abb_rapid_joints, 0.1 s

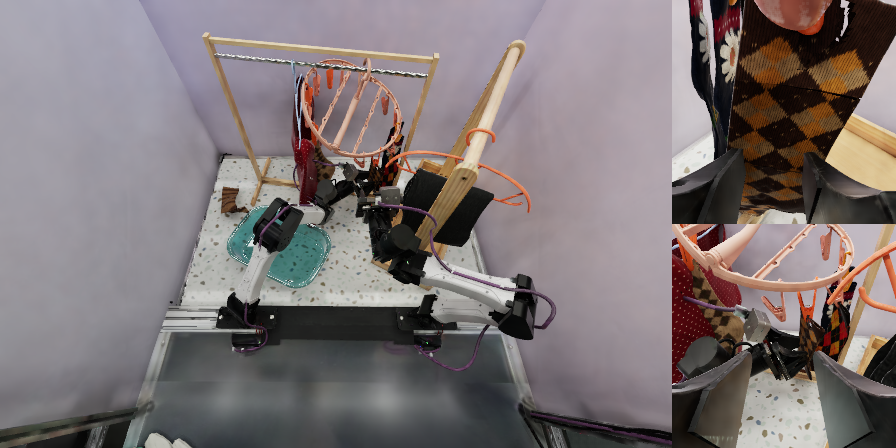R joints 63 62 48 31 57 -16, 270 -94 381, 98 9 16, 9 -100 2, 52. L joints -36 137 86 70 27 -10, 469 -133 202, 42 -86 30, -90 -43 2, 43. Camera -169 8 973, 49 0 -87, 1 -100 1
T_ROB_R: MoveAbsJ [63.3,61.7,48.1,30.9,57.1,-15.8], vmax, fine, tool0;
T_ROB_R: g_MoveTo 51.6;
T_ROB_L: MoveAbsJ [-35.9,137.0,86.2,70.1,26.9,-9.9], vmax, fine, tool0;
T_ROB_L: g_MoveTo 42.8;

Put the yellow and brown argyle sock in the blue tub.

T_ROB_R: MoveAbsJ [62.8,62.5,48.2,31.7,57.2,-15.8], vmax, fine, tool0;
T_ROB_R: g_MoveTo 51.3;
T_ROB_L: MoveAbsJ [-35.0,132.9,86.5,66.3,29.6,-11.1], vmax, fine, tool0;
T_ROB_L: g_MoveTo 0.0;
